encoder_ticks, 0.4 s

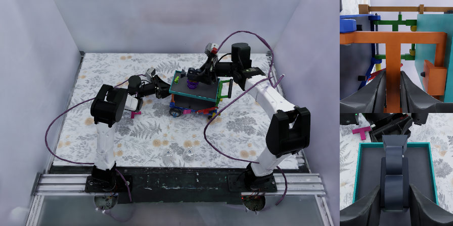R joints 14 94 78 -11 -57 -25, 391 -72 249, 27 92 -27, 96 -27 2, 28. L joints -16 129 62 66 56 -90, 419 24 118, 32 -95 0, 0 0 100, 14. Camera -194 36 937, 50 1 -86, 0 -100 -1
2202,3119,2931,1918,1395,1764,28,1868,3512,2757,2802,2688,1019,14

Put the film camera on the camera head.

2190,3120,2872,2025,1362,1807,0,1864,3508,2753,2801,2683,1020,0
